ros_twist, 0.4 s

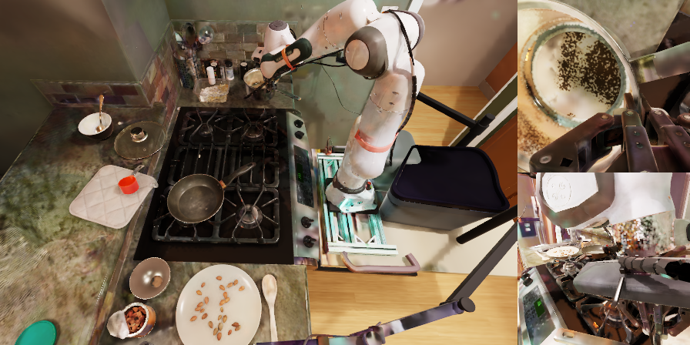R 351 -450 113, 8 -22 -97, -41 88 -23, 7. Camera 335 584 878, 3 -57 -82, -100 -6 0

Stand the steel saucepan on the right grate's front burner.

twist: {linear: {x: 0.000, y: 0.018, z: 0.034}, angular: {x: 0.01, y: -0.01, z: -0.01}}
gripper: {position: 0.000}
